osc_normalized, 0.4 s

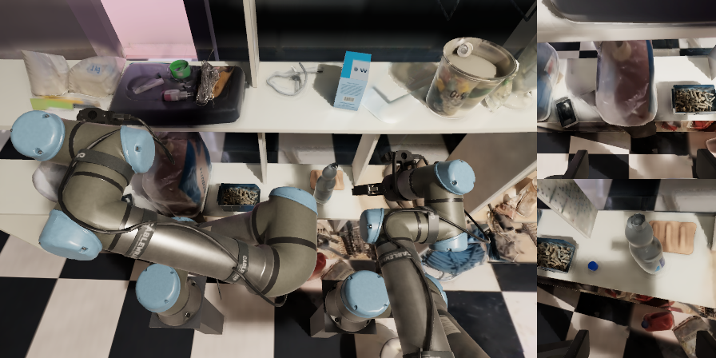R 292 -313 361, 38 34 -86, 21 -94 -27, 87. L 257 344 536, 46 3 -89, 1 -100 -2, 88. Camera -167 -36 1149, 53 3 -84, 3 -100 -1

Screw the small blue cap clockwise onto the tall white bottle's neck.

[0.323, 0.107, -0.132, 0.105, -0.160, 0.325, -0.99, 0.000, 0.000, 0.000, 0.000, 0.000, 0.000, -1.00]
